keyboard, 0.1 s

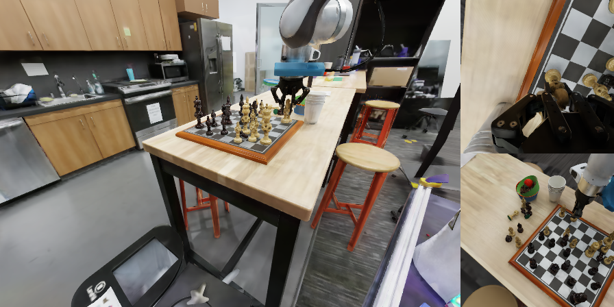R 208 192 656, 0 100 9, -97 -2 25, 25. Camera 271, -1 49 87, 100 3 0

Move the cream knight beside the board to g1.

> x25
